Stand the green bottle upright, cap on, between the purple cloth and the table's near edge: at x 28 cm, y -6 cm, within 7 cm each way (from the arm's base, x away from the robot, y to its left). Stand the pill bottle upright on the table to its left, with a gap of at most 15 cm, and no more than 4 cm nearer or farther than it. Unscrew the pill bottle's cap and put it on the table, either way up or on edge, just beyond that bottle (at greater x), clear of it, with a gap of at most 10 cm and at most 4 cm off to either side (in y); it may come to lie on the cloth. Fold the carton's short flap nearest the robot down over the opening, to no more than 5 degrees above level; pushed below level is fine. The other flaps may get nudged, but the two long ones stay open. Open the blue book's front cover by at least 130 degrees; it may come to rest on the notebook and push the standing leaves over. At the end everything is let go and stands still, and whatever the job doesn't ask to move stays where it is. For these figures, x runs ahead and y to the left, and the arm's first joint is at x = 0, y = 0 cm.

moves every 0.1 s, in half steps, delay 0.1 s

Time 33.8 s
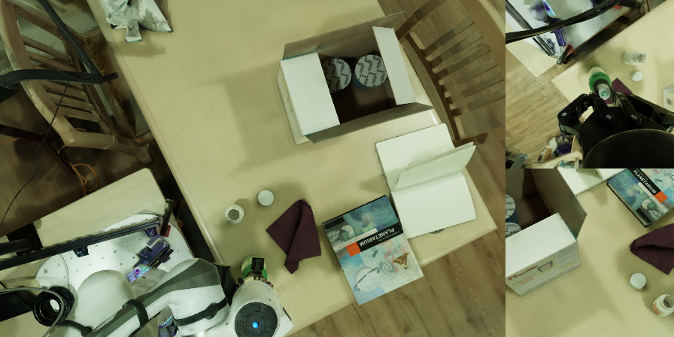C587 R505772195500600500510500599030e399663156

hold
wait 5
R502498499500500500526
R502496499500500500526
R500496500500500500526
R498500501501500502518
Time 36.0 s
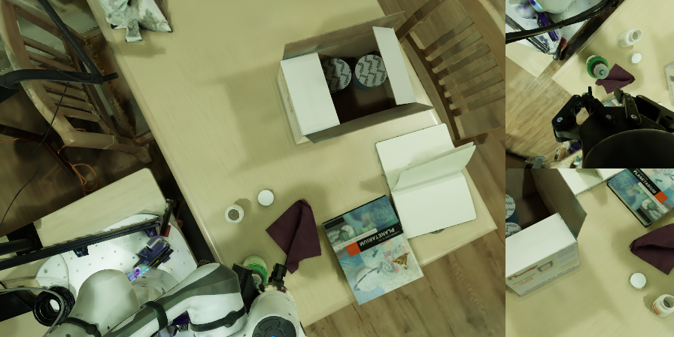C587 R518770193504600503530496595056e408658161

R557536493504524495500
R554538493504522495500
R554540495504522495500
R557538493505524496500
R555538494504522495500
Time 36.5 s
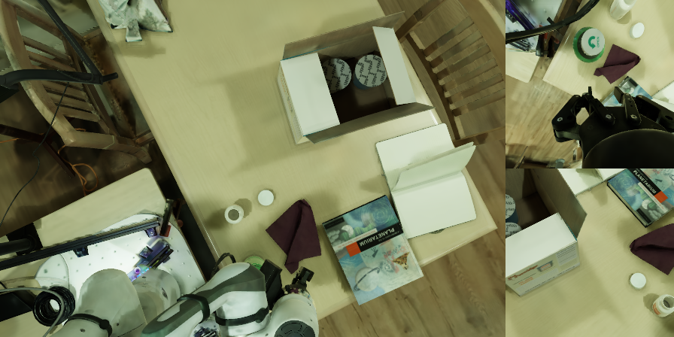C587 R532780191510599506550490586056e426653168

R555538494504522495500
R555538494504524495500
R554538493505522496500
R556540496504522495500
R555540497505524494500
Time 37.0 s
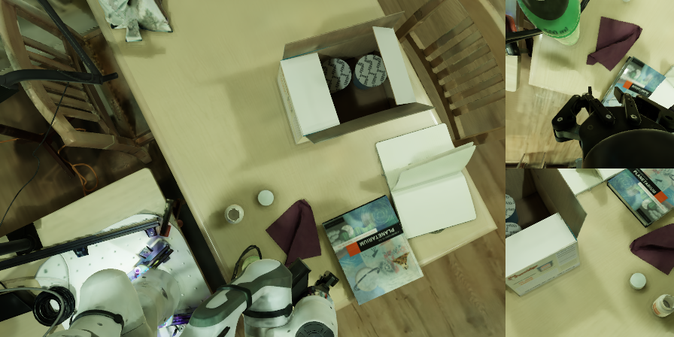C587 R546790188515599507567485573056e446653175

R552536497504522495500
R554538505505522494500
R558538515507524492500
R550538518505520494500
R540530520505516496500
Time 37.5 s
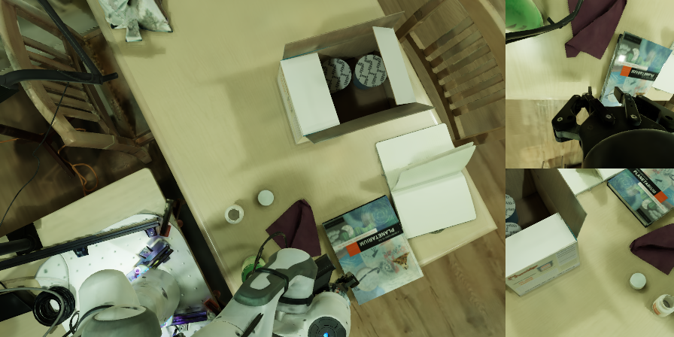C587 R559800190522597507580478556056e462657182

R531518522506514495500
R525516521505512494500
R522520513504510495500
R518516511502508496500
R513508508
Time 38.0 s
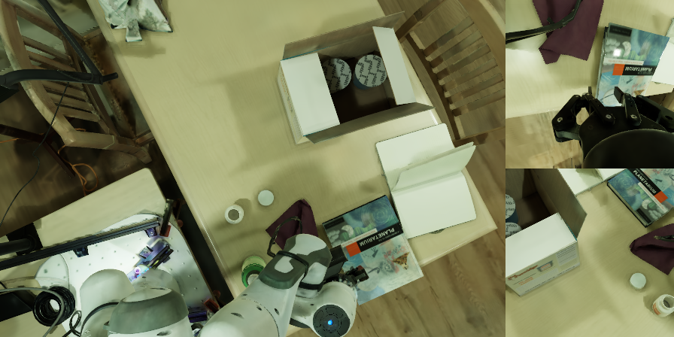C587 R565804194527596509584472546056e471661187

R509506508502502499500
R510506510502504499500
R513508511503504498500
R510510510500506497500
R510508510500504497500
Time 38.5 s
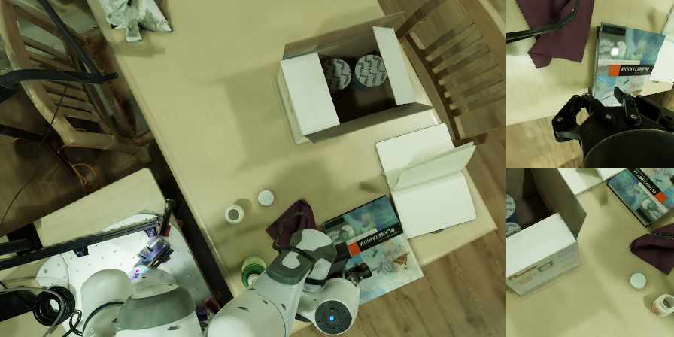C587 R568806196529595509586470542056e473662188

R506506508
R502504503
R502502499
hold
hold
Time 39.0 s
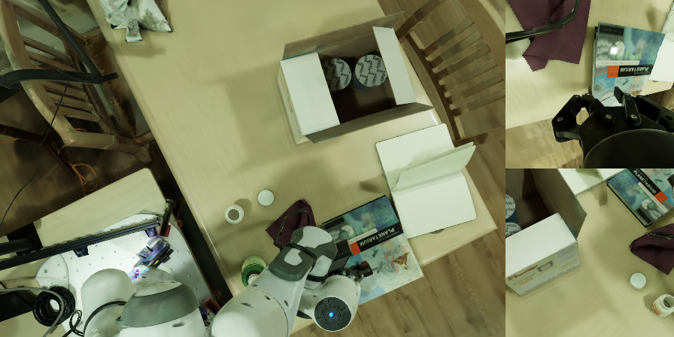C587 R568806197529595509586470542056e475664189

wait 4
R504514505
R508528507
R508524504
R508518504
R506512508503502500500
R508518507
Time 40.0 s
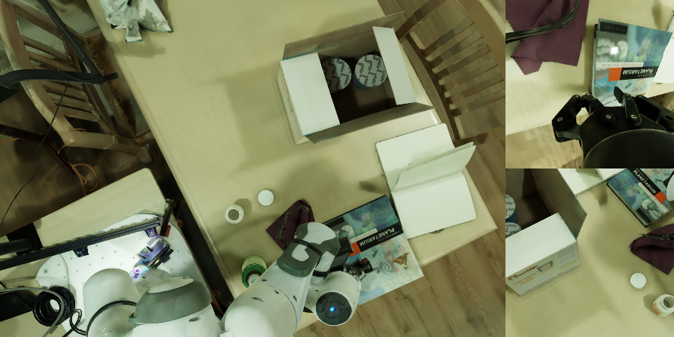C587 R570812199529595510586470541056e480666189

R508516501
R508506504
R510502507
R509502506
R508504504
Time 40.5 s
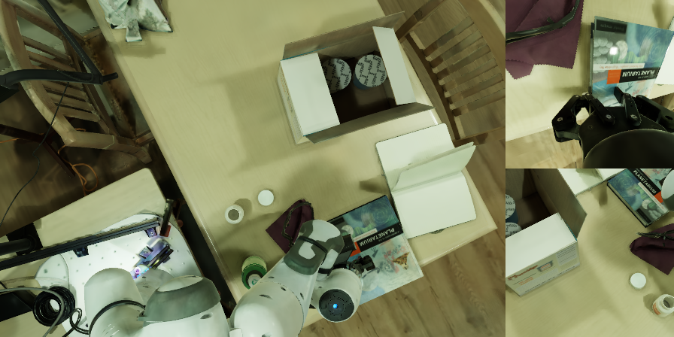C587 R572814200529595510586469540056e482668190

R511502505
R511502505
R511502505
R508502504
R505502504
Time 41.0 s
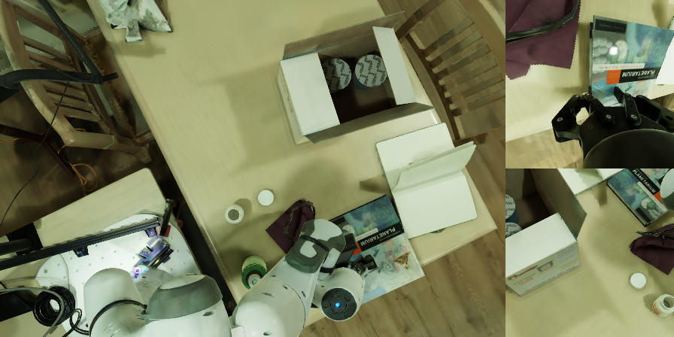C587 R573814200529595510586469540056e482668190

R505502504
R505502504
R505502504
R505502504
R505502504
R505502504
R505502504
R505502504
R505502504
R505502504
R507488502
R507476502
R510456503
R510444503
R512434506
R516430508
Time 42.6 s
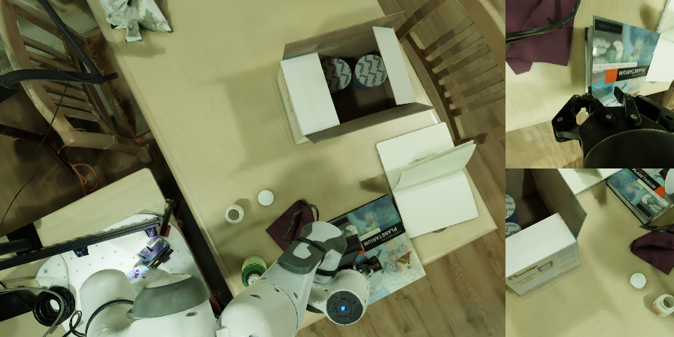C587 R575804200529595510586469541056e476664190

R528420514
R536414518
R547414523
R553420525497500502500
R560436528
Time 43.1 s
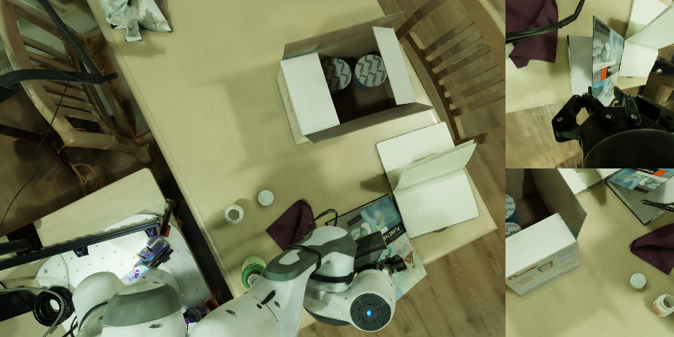C587 R585782206529595510586469541056e469661190

R570442531498500504500
R569462529499500506500
R563474525
R554482523
R555490524500502503500
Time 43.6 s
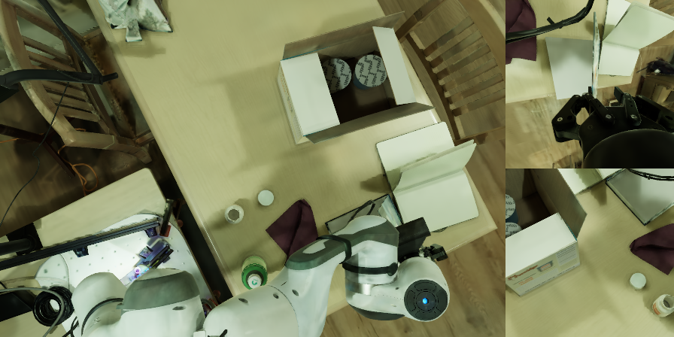C587 R603772214527596509587472541056e477666195

R559496526
R562502527
R559508526498500504500
R559512526
R553512521
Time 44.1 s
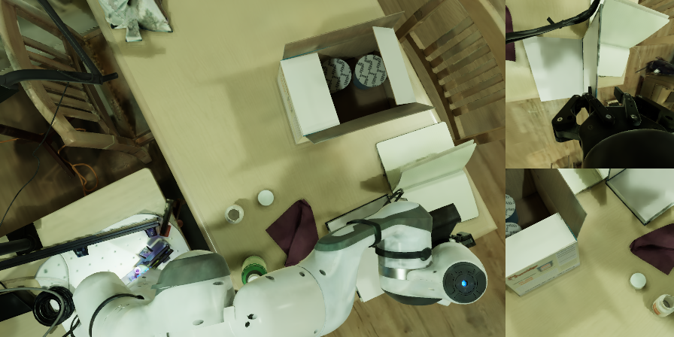C587 R617773220525596508587474541056e487675199

R553518521
R552520524
R547518523
R544524520
R546528518
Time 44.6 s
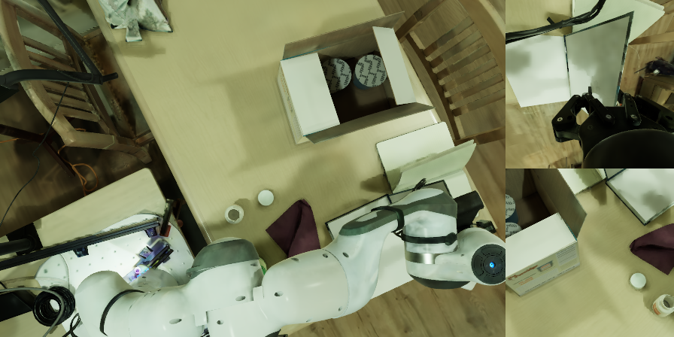C587 R631780227525596508587474541056e499690203

R535522514
R529524513
R524524512
R525524511
R520524507
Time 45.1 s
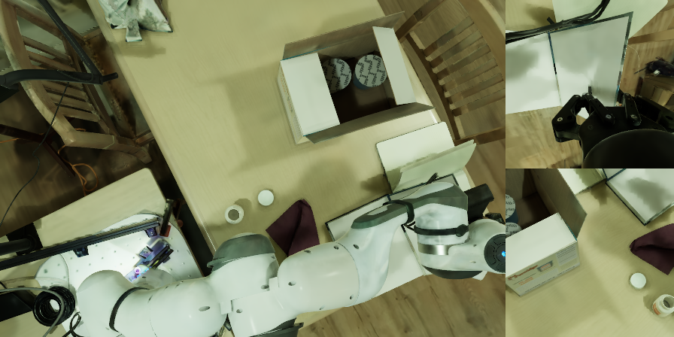C587 R638787230525596508587473541056e505701203

R512516503
R512516503
R512516503
R507510502
R510514503
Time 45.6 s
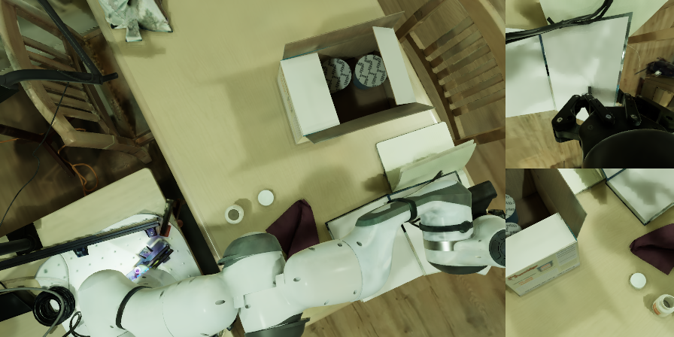C587 R641790231524597508588475541057e509709203

R510516503
R511520505
R510520503
R510520503
R507516502
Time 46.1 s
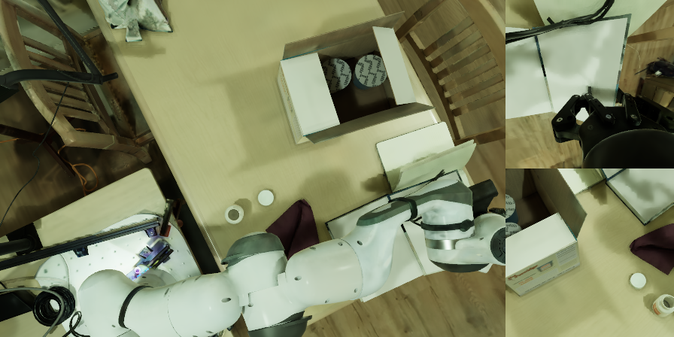C587 R642792232524597508588475541057e510713202

R506514501
R502510499
R502510499
R502510499
R502510499
R502510499
R502510499
R502510499
R502510499
R502510499
R502510499
R502510499
R498492497500500500533
R494474495500500500533
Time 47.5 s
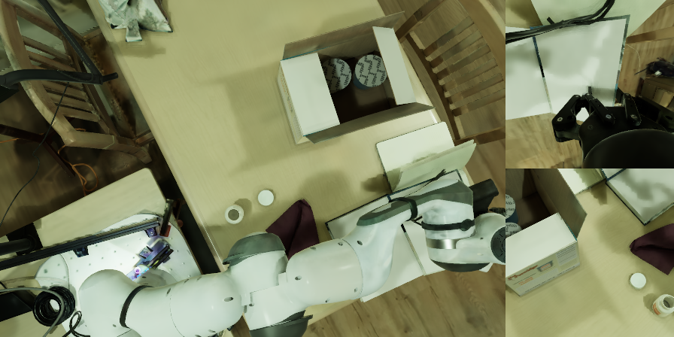C587 R643792232524597508587474541058e509711202

R480436490500500500529
R466408488498500501520
R447404479498500501510
R440414472
R440424469
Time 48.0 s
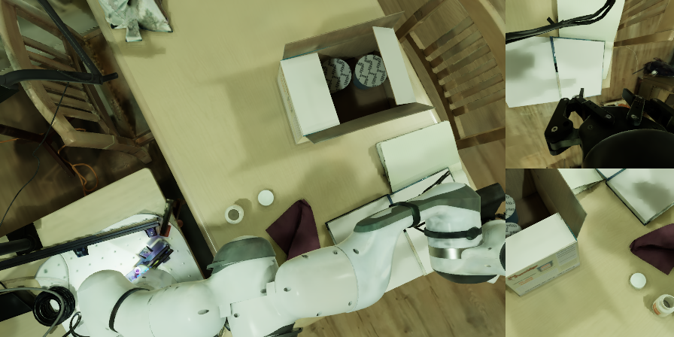C587 R635771228524597509587474541088e502694201

R443424473
R456446480
R468466484
R486490491
R495498496
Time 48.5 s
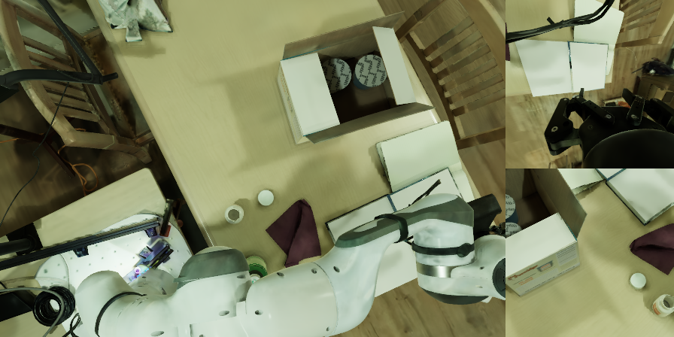C587 R625758224524597509587474541088e492679199

hold
hold
R499498496
hold
hold
hold
